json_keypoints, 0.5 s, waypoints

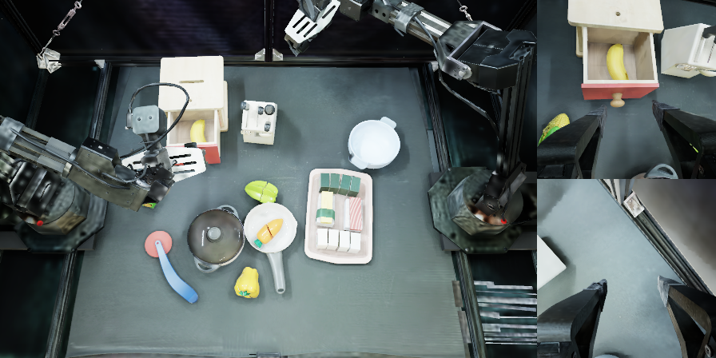R 372 -79 142, 17 19 -97, 76 -65 1, 48. L 75 178 162, 71 -12 -70, 5 -98 21, 45. Camera -303 7 900, 40 -1 -92, 0 -100 1
{"right": {"points": [351.9, -102.2, 258.0, 346.2, -57.3, 141.8, 398.1, -101.4, 142.2]}, "left": {"points": [-9.8, 192.0, 245.3, 76.6, 146.0, 168.7, 73.7, 209.5, 154.9]}}

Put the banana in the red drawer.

{"right": {"points": [326.5, -97.8, 255.0, 318.3, -53.4, 138.8, 371.6, -94.9, 138.9]}, "left": {"points": [-9.6, 192.1, 245.6, 76.9, 145.4, 169.1, 73.9, 210.2, 154.9]}}
